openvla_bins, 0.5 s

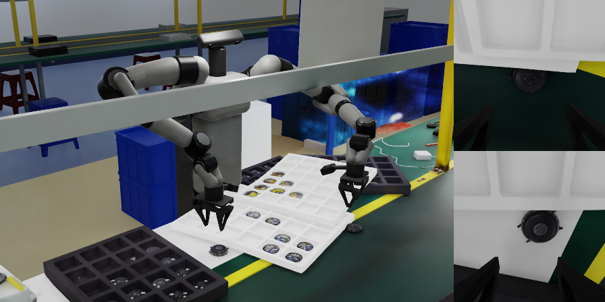R -38 221 1557, 0 94 35, 84 19 -51, 54. L 408 160 1690, 0 94 35, 50 -30 81, 67. Base. Camera 833, 0 -94 -34

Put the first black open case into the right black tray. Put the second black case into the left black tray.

128 128 128 128 128 128 150 128 128 128 128 128 128 192 138 130 128
